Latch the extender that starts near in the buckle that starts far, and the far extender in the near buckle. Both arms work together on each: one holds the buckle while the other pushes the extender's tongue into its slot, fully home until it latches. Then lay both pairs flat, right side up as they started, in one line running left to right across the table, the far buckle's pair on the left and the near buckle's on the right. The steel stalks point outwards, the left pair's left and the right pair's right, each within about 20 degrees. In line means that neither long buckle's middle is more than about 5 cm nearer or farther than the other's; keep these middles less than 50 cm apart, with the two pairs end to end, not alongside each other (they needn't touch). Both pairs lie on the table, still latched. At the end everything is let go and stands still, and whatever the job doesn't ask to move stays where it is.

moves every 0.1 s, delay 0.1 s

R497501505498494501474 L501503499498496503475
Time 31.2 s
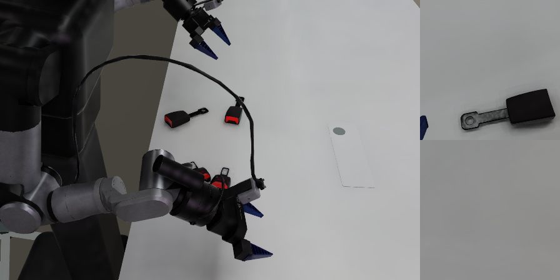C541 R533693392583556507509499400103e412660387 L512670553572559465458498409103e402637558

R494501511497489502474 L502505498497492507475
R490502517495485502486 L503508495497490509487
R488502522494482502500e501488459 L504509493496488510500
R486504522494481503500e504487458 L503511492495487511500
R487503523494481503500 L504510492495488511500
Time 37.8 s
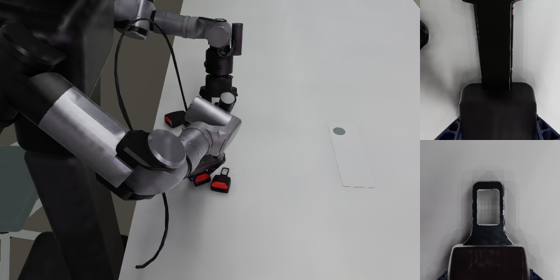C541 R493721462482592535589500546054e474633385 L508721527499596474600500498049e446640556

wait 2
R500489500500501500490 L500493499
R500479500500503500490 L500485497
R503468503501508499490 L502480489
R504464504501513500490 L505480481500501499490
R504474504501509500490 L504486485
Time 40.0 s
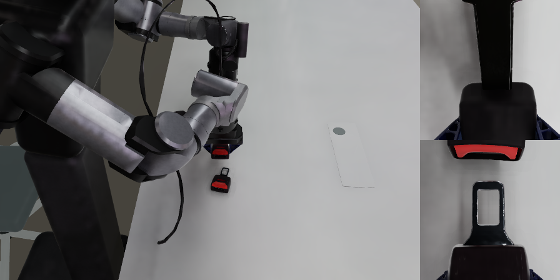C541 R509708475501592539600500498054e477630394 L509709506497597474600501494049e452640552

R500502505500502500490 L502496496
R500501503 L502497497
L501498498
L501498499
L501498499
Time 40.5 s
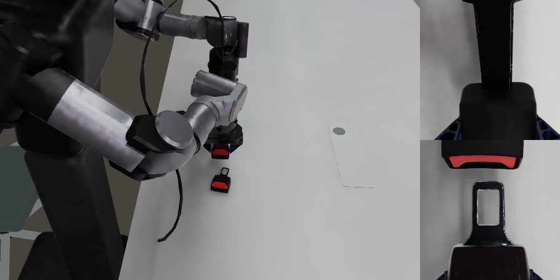C541 R509709477502592539600500496054e477631396 L509709505498597474600501494049e452640553

L501498499
L501498499
L501498499
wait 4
R499500501
R498500503
R499500508
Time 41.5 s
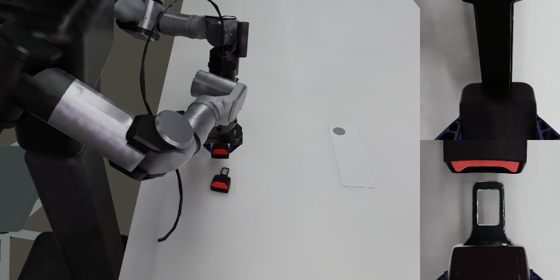C541 R508709477501592539600500496054e477631397 L510708505498597474600501494049e452640553

R500500512
R502500514
R502500515
R502500510
R502500508e504493508
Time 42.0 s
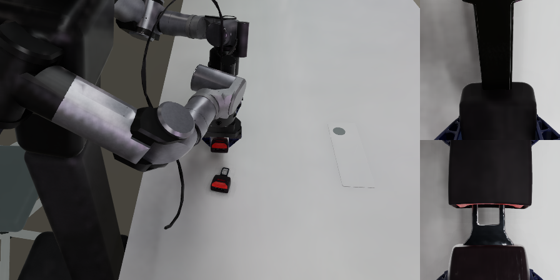C541 R508709484501592539600500496054e478630403 L510708505498597474600501494049e452639553

R502499510e505491509
R501499511
R501499512 L499500498
R500499507
hold
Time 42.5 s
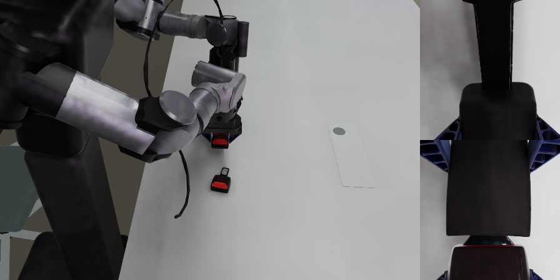C541 R509709488502592539600500496054e479628406 L510708505498597474600501494049e452639553

hold
R500499498
R500499495
R500500493
R500501493e504494492
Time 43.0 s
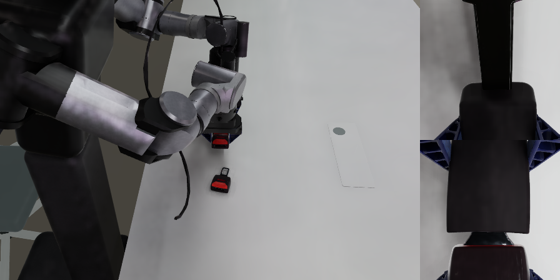C541 R509708487502592539600500496054e479628405 L510708505498596474600501494049e452639553

R499501496e504494495
R500501496
R500501497
R501501497
R501501497
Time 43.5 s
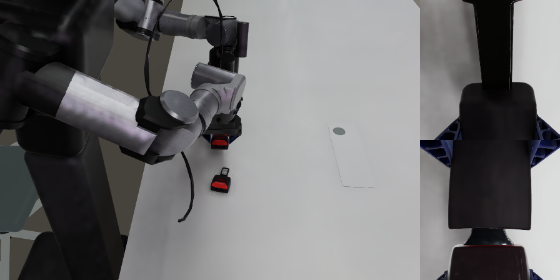C541 R508708486502592540600500496054e480626404 L510708504498596473600501494049e452640553

R501501497
R501501497
R501501497
R501501498
R501501498
R500501498
R500501498
R500501498
R500501498499500500514
R500501498499500500512
R500501498500500500509
R499498505 L500499496
R499498504 L500499496
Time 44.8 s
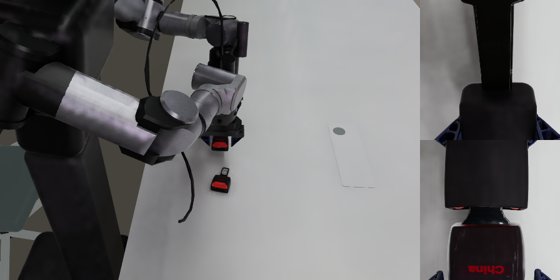C541 R509709484502592538600500496064e480626403 L510709506498597475600501494049e452639553

R499498504 L500499497
R499485497501500500513 L501502509
R499472490500500500513 L502505521
R502478492500500500508 L501505520
R500480494 L501508521500500500490
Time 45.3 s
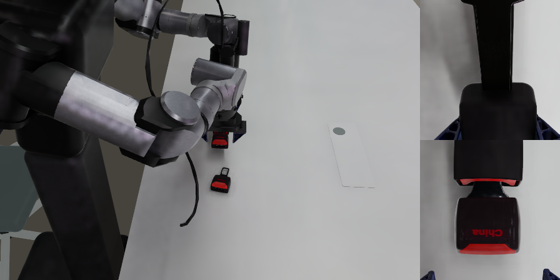C541 R509701483502592539600500496077e481623399 L510710511498597474600501494049e451638554

R499478490 L502510525
R501477491 L502511530
R500481494 L501508522
R500489496 L501504512
R500496499 L501507508
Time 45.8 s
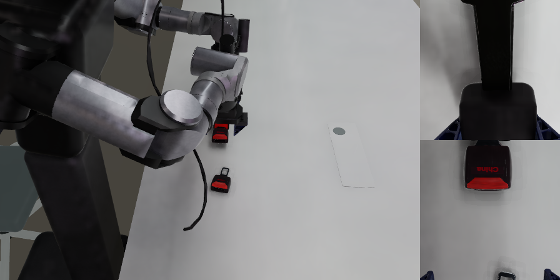C541 R508692479501592539600500496077e483620395 L510714521497596474600501493049e450637556

L501510506
L500510506
L500509504
L500507504
L500506503
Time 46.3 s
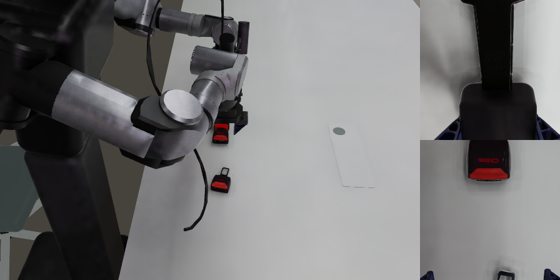C541 R508692479501592539600500496077e483619394 L511718524498596474600500493049e450638556

L500505503
L500505502
L500505502
L500505502
L500504502
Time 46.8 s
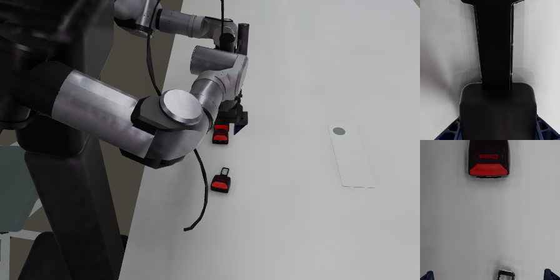C541 R508692479501592539600500496077e483619394 L511720525498596473600500493049e450638555

L500502501
hold
hold
L500501500501501500514
L500501500501501500512
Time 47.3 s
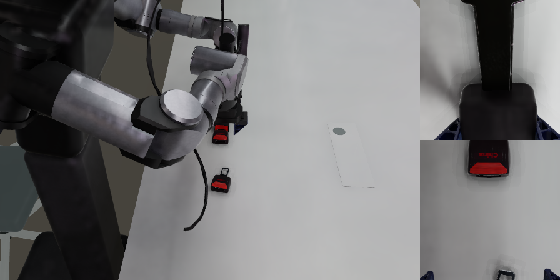C541 R508692479501592539600500496077e483619394 L511720525498596474600500493049e451638555

L500500500500500500510
hold
hold
hold
R500502496500501499500 L499494500500501500519
R500504492501502499500 L499487500500502500519
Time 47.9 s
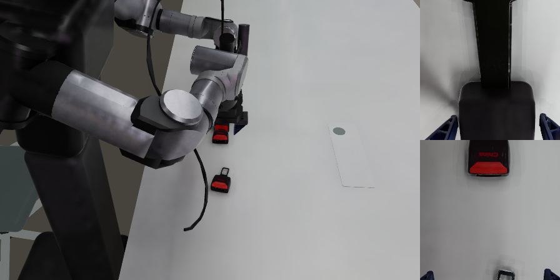C541 R509692478502592539600500495077e483620393 L511720524497596474600500492069e451637556

R499507487502503500500 L499477502501509499509
R499509484501504500500 L497471502502515499500
R499510483501504500500 L493471502502517498500
R498509484502503500500 L487474502501517498500
R499509483502503499500 L479482504502516499500
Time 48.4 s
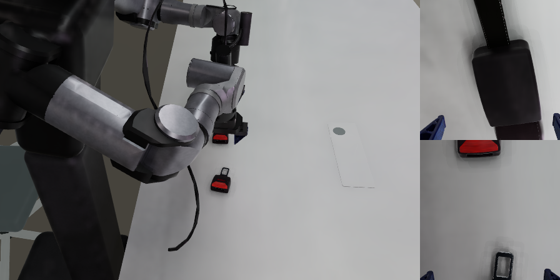C541 R509696470505591542599500488077e480622384 L507707525493597477595499468078e450633560

R499509483501503499500 L475487505502516499500
R498510483501504500500 L471493504502517500500
R498510483502504500500 L471497505502517499500
R498510483502503500500 L470500505502517499500e485486514
R498509484501503500500 L471502505501516500500e486485513
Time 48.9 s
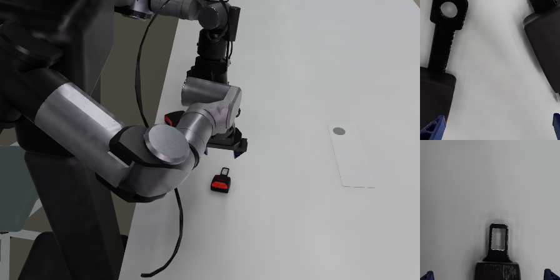C541 R509700461509589544598499481077e476624375 L493704528489598483580499440078e444628566

R499505491 L482502503501510500500
R499505493501502500500 L485501503501508500500
R499505492e491507491 L484501504501509499500
R499505490501502500500 L484501504501508500500
R500503493 L488500503501507500500
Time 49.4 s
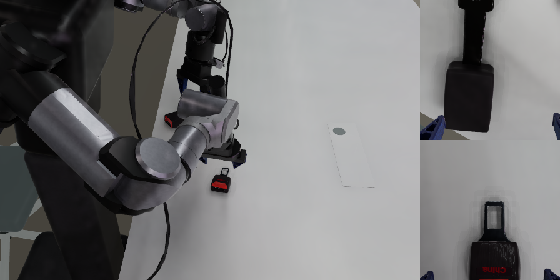C541 R508703456511589544597499478077e473626370 L484705529487598487569499427078e439624569

R500503495501502499500 L491500502501506499500
R500502497 L492501502501505499500
R500502497 L493501502501505500500
R501502497 L494500502501504500500
R500502498501501500500 L495500502501503500500
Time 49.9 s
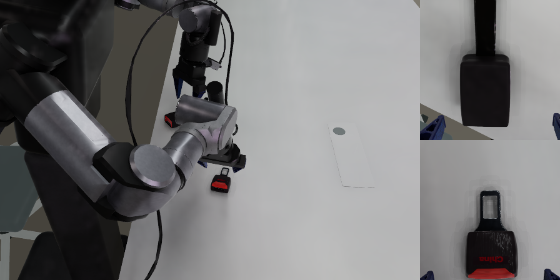C541 R508704454512589545597499476077e471627368 L480705530487598489562500421078e437622570

R500502498 L495500502501503500500
R500501497 L495501502500504500500
L496501502500503500500
L498500501
hold
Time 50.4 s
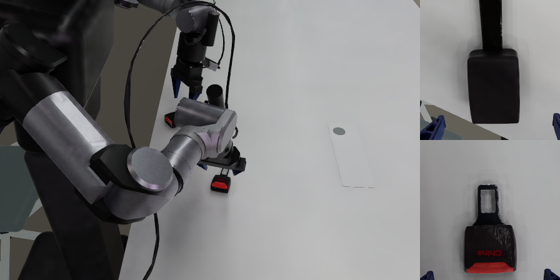C541 R508704452513588545597499475077e470628367 L478705530486598490558500419078e436622571

hold
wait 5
R501514502 L497512500
R502524504 L495522499
R499527502 L492524498
R500515500 L496514499
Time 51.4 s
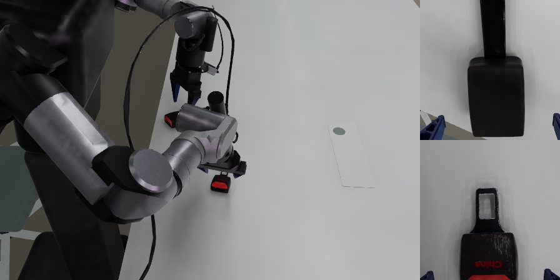C541 R509711454513588546597499475077e470630369 L477712530487599491558500418078e435624570

R500513500499500501492 L498511499500499500488
R500514502499500501492 L499512499500499500488
R498514501499500501495 L498512499499499501494
R499511500 L499510499
R500509500 L500508499
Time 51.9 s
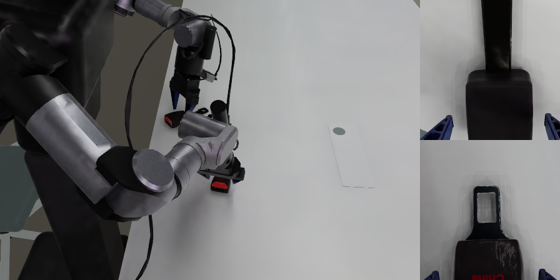C541 R509716455512588545597499475070e469633372 L476717530486599490559500419067e435627568

R500508500 L500507499
R499507500 L500506499
R499507500 L500505499
R499507500 L500505499
R499507500 L500505499
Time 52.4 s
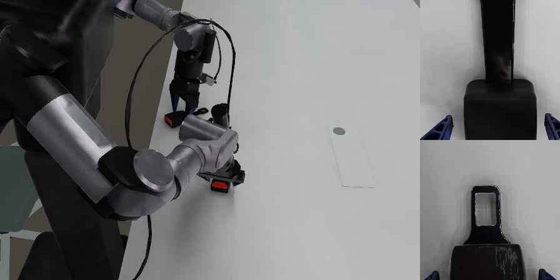C541 R509719455512588545597499475070e469634373 L475720530486599490559500419067e434629568

R499505500 L500504499
R499503499500500500460 L500502499500500499460
R499502499500500500460 L501501499500500499460
R499502498500500500460 L500500499500500500460
R499502498499500500460 L500500499500500500460
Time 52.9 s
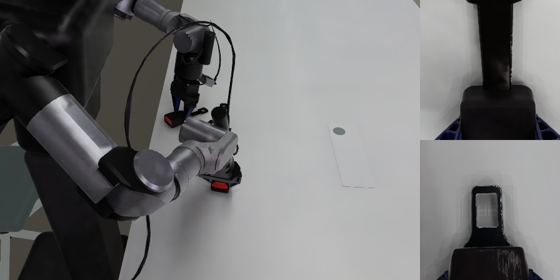C541 R509720456512588546597499475054e469635374 L475721530487599490559500419048e434629567

R499502498499500500460 L500501499500500500460
R499501499499500500460 L500501499500500500460
R499501499
hold
hold
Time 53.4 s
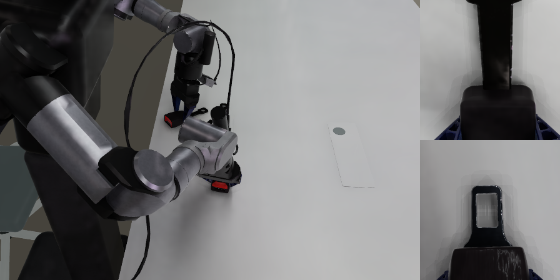C541 R509720456513588545597499475053e468634373 L475721530487599490559500419048e435629567

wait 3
R499495498 L502487496
R499489498 L503474492500499500490
R498485497501502500490 L512475481500497499490
R497483498502504500490 L516483472500496500490
R497485496502504499490 L515487468499496500490
R496487496502503499490 L515492469499496499490
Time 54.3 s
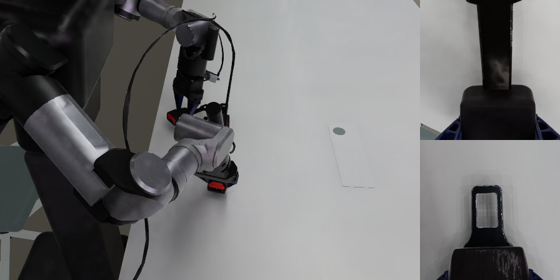C541 R507716452514589543596500471054e467633369 L480711520487599490564501423048e440631565

R494488494502503499490 L515497468500496499490
R494489494502504499490 L515498467500496500490
R493490493501504499490 L516498468500496500490
R493491493501504499490 L516498468500495500490
R494492493502503500490 L515498468500495500490e524504484
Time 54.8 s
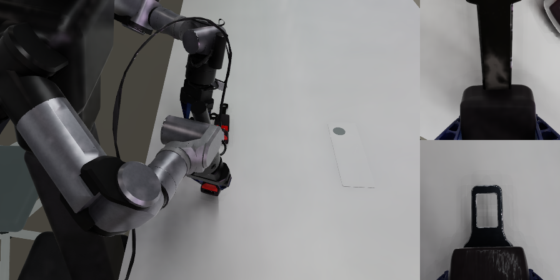C541 R502713446517589542593499464053e463632362 L488710503488599488571500429048e450637556

R494492493502503500490 L516498468500495500490e525501484
R494492493502504499490 L516498468500496500490
R493493493502504499490 L515498468499496500490
R493493492501504499490 L515498469500495500490
R493493492501504499490 L516499468500495500490
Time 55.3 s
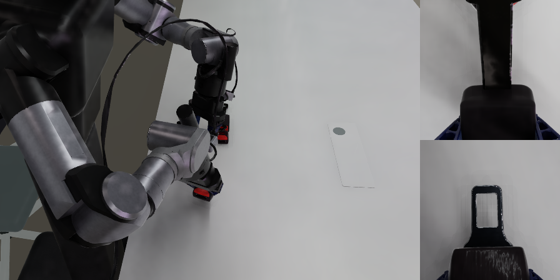C541 R497712440520589541591499458053e458631356 L495709486489599487577501437048e461640545

R493493493502503499490 L516498467500496500490e522497479
R493493492502504499490 L516498469500495500490e522494479
R494492494502504499490 L515498471500496499490
R495493496 L511499475500496500490
R497494497501502499490 L510499480500497500490
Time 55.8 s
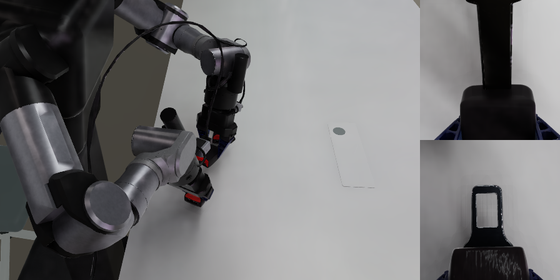C541 R492710435522589540588499453053e454630352 L502709470490599486582500443048e470640533

R501494501e494504499 L509499484500497500490
R503494505501502500490 L507499487e510493492
R504494507 L505499490500498500490e510492495
R504495506 L505499493
R505495505502501499490 L504499494
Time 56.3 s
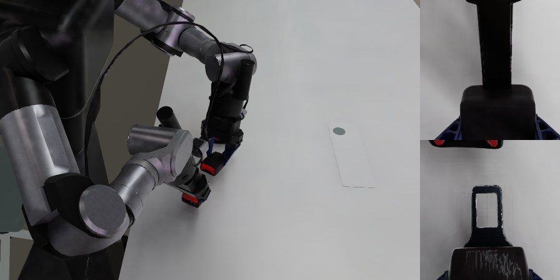C541 R491710434522589539587500450053e452631351 L506709465491599486584501446048e474638528

R505495505 L503499493500499500490
R505495505 L503499494
R504496505501501499490 L503499495
R504496504 L503499495500499499490
R504495505 L502500495e504495500
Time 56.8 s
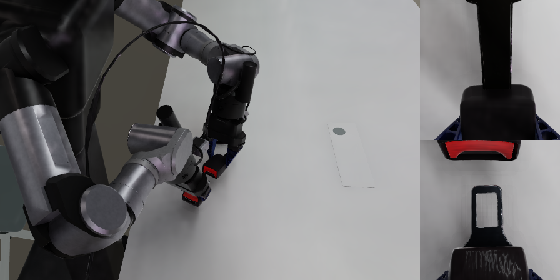C541 R492709435523589539586500449053e452632352 L507709462491599486585501447048e476638526

R504495504 L501500496e505494501
R504495504 L502499500
R504496504
R504495504
R503497503
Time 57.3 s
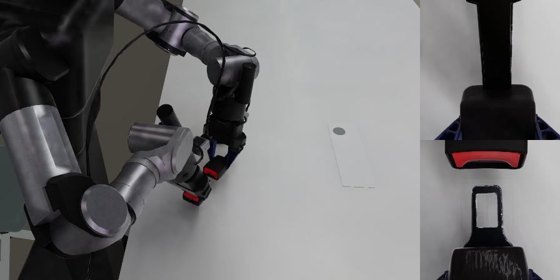C541 R492709436524589539586499449053e453632352 L507709461491599486585500447048e477637525

R501498502
hold
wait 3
R501499502500502500490
R502498505500503500490
R504498508
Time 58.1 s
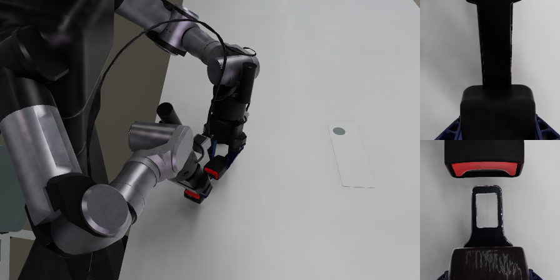C541 R493708437525589539585500447053e453632353 L507708461491599486585500448048e477636525

R506499510
R509500512
R510500513
R506501508
R505501507
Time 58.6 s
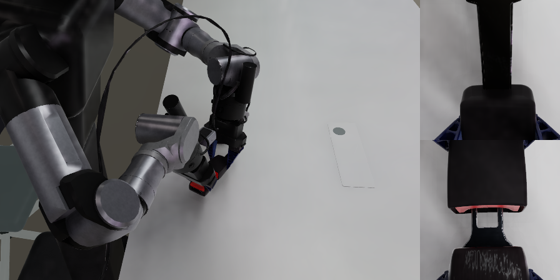C541 R496708443525589539585500447054e457635358 L507708461491599486585500448048e477636525

R505500509
R506499509
R505499508 L498499497
R503500504
R501501501
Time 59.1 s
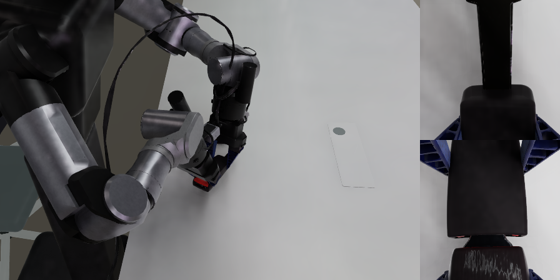C541 R499707446525589539585500447054e459635361 L507708461491599486585500448048e477636525

hold
R499500499
R497500496
R496500494
R496501494
R498501497
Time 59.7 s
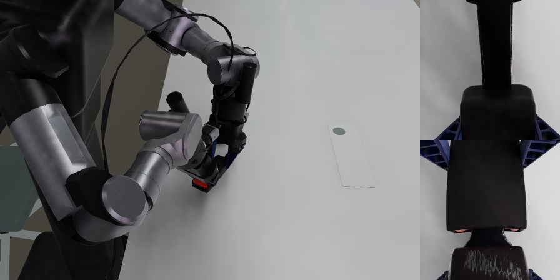C541 R498707445525589539585500447053e458635360 L507708461491599486585500447048e477636525

R499501498 L501501502
R499501498 L501501502
R499501498
R499501498
R499501498
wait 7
R500501499500501500514
R500501499500501500512
R500501499500500500509
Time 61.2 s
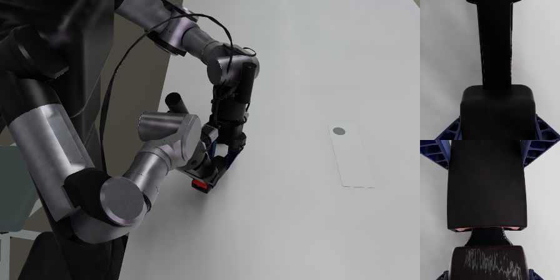C541 R497708444525589539584500446063e458635359 L508709462492599487585500448048e477636525

L497499496
L497499496
L498499497
R497486495500500500513
R494473488500500500513
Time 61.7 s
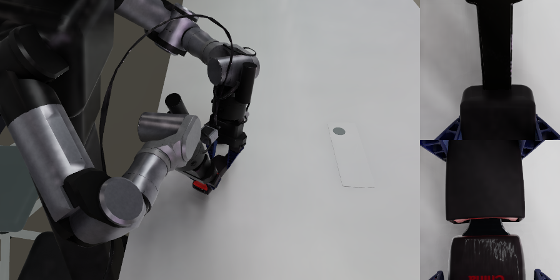C541 R496706443524589539584500446069e457634358 L507709461491599486585500448048e477636525

R497478492501500499508
R500481489 L500498500502501499490
R500476481 L500497500504503497490
R503471477 L501496500505504496490
R507475475 L500496501506505496490
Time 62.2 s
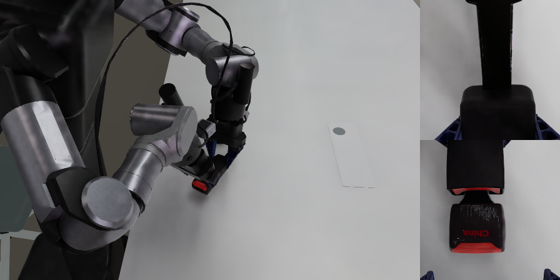C541 R495694434525589539584501446077e455625349 L507708461494599491584500445048e478635524

R512480473 L501496501507506495490
R514481472 L501495500508506494490e510488493
R516483472 L501497500504511496490e510487497
R518485471e489483487 L501499501501516499490
R518486470e488485489 L502500504501516500490
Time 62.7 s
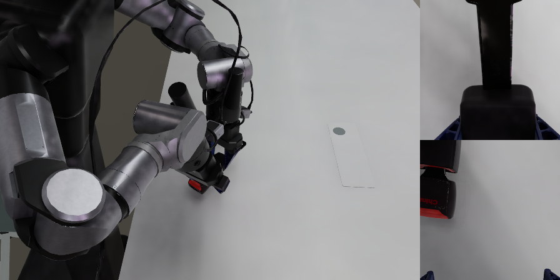C541 R502685420525589540585500447077e451613340 L507706461500600499572500431048e482632521

R511492482 L502500502501509499490
R511492482 L502501502501521499490
R513490476 L502501502500539499490
R513492480 L503500503500526499490
R505497493 L503500504501526500490
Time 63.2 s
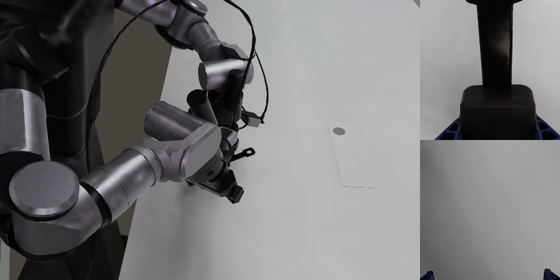C541 R508680408525589539584500446077e447607337 L507706461500600499536499407048e484628521

L502500502501541500490
L503500502501546499490
L501500502501546499490
L502500502500545499490
L502500502500545500490
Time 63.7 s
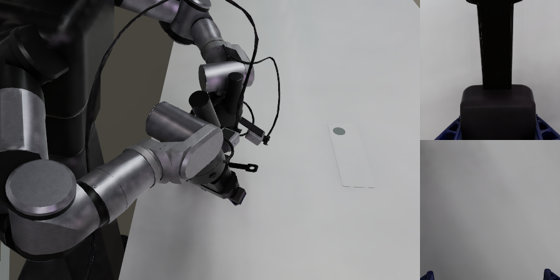C541 R507680408525588539584500446077e447606336 L507706461500600499453499412048e487624519

L502500503501546499490
L502500503501546499490
L502500502501546499490e500499500
L502500502500546499490e500500501
L500500501500536500490
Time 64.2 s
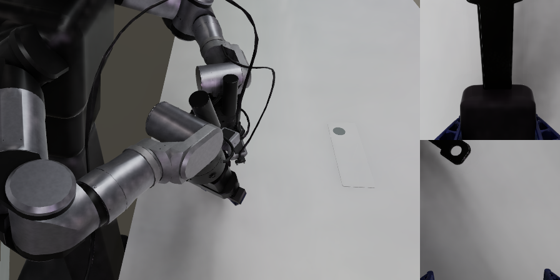C541 R508680408525588539584500446077e447606336 L507706461500600499402500482048e488622517

L501500502501527500490
L502511502504514499490
L502521503507502499490
L501516502505500500490
L502513503506500499490
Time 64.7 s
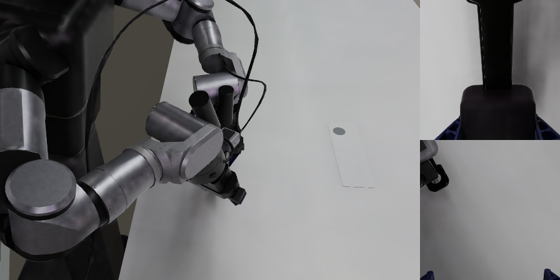C541 R508680408525588539584500446077e447606336 L507711461499600505400499506048e488623513

L503514504507499499490
L501514503507499499490
L504510505507500499490
L502508503504500499490
L503507503
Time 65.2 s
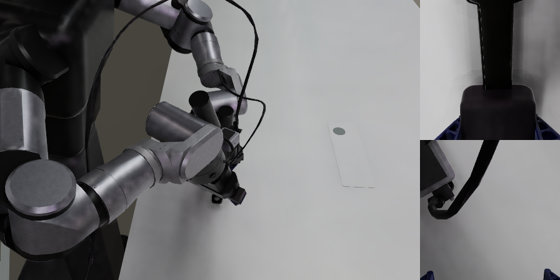C541 R508680408525588539584500446077e447606336 L507717462500599514400500506048e487625506

L502506503
L501506502
L502506502502500500490
L502506503
L501505503
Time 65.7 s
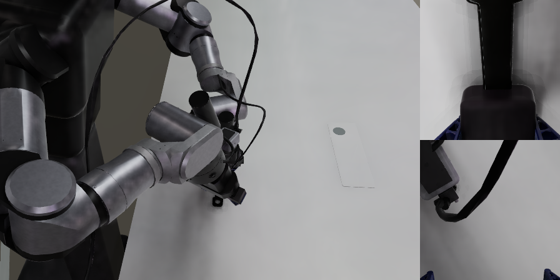C541 R508680408525588539584500446077e447606336 L507720462500599516400499506048e486626504

L501503503
L501502502
L502501502
L502501502
L502501502
L502501502
L501501502
L501501502
L501501502
L501501502
L501501502
L501501502
hold
L501501502500500500514
L501501501500500500513
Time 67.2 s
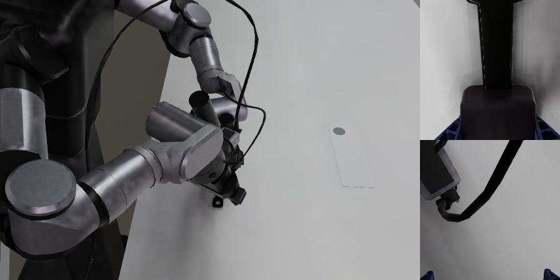C541 R508680408525588539584500446077e447606336 L508721462501599516400500506049e486627503

L500500501500500500511
hold
hold
hold
hold
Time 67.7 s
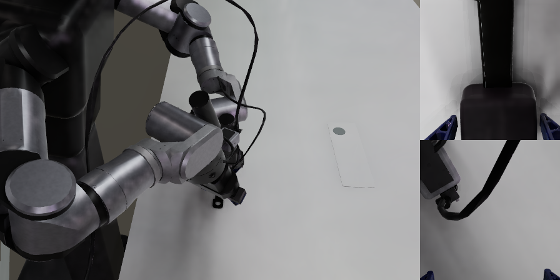C541 R508680408525588539584500446077e447606336 L508721462501599516400500506060e486626504

L500490500500500500518
L500480500500500500518
L501466498500500500509
L500458498
L501454497
